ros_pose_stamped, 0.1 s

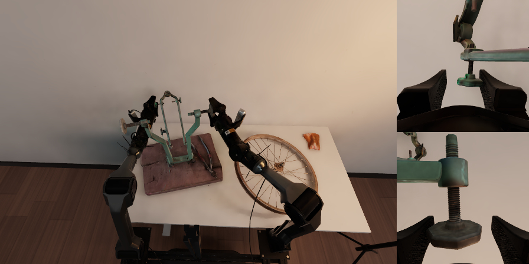R 458 -60 415, 93 36 12, -11 -5 99, 75. L 614 200 311, 95 -29 14, 13 -4 -99, 44. Camera -93 33 1041, 57 -4 -82, -9 -100 -2
right_pose: {position: {x: 0.4582, y: -0.0595, z: 0.4145}, orientation: {x: 0.376, y: 0.546, z: 0.618, w: 0.424}}
right_gripper: {position: 0.0746}
left_pose: {position: {x: 0.6141, y: 0.1998, z: 0.3105}, orientation: {x: -0.391, y: 0.528, z: -0.606, w: 0.449}}
left_gripper: {position: 0.0445}

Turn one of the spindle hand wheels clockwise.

right_pose: {position: {x: 0.4262, y: -0.0628, z: 0.4293}, orientation: {x: 0.367, y: 0.531, z: 0.631, w: 0.429}}
right_gripper: {position: 0.0738}
left_pose: {position: {x: 0.5878, y: 0.1959, z: 0.3182}, orientation: {x: -0.386, y: 0.516, z: -0.616, w: 0.454}}
left_gripper: {position: 0.0429}
